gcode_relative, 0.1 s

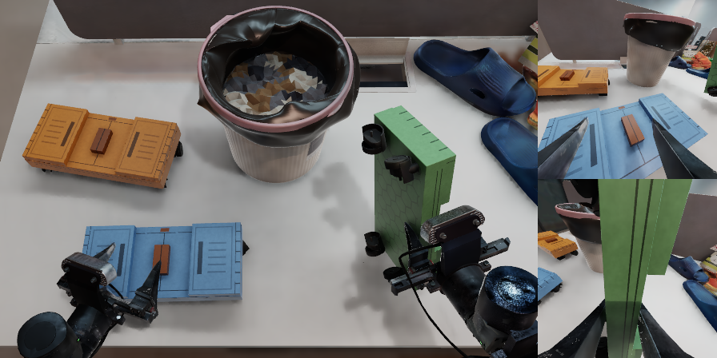R 257 -214 207, 89 32 -34, 35 -94 4, 31. L 226 233 125, 91 -35 -23, -33 -94 10, 82. Camera 3 -4 855, 45 2 -89, 2 -100 -2

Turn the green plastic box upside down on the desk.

T1 G91 G1 X3.7 Y-1.8 Z-6.7 A8.0 B4.1 C0.0 S0.0
